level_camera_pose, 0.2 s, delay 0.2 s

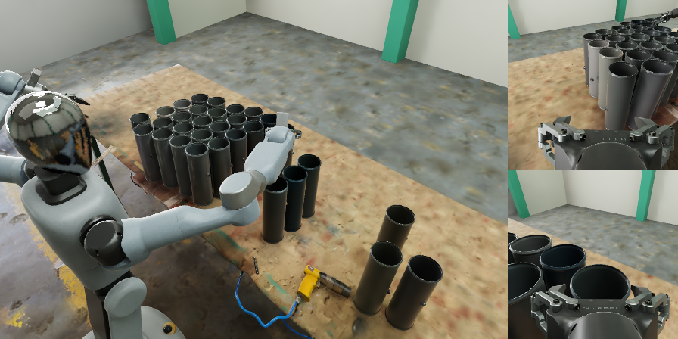R 123 828 1233, 13 47 87, 99 0 -14, 103. L -720 777 1319, 79 56 24, 28 1 -96, 103. Camera 1080, 0 64 76, 100 0 0
R531707558513547587599500486103 L320694580579556524528501404103

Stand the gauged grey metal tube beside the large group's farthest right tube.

R529698548513547587599500486103
